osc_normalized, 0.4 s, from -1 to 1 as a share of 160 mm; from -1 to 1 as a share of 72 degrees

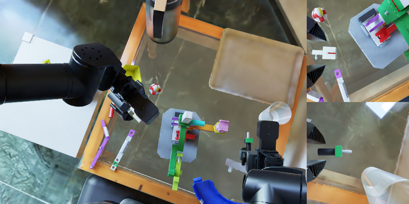R 306 -257 39, 27 4 -96, 28 -96 4, 29. L 315 119 86, -13 -22 -97, -88 48 1, 45. Camera 172 16 1086, 18 6 -98, 31 -95 0

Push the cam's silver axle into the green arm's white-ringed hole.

[0.016, 0.017, -0.071, -0.002, 0.002, -0.004, 0.39, 0.000, 0.000, 0.000, 0.000, 0.000, 0.000, 0.04]
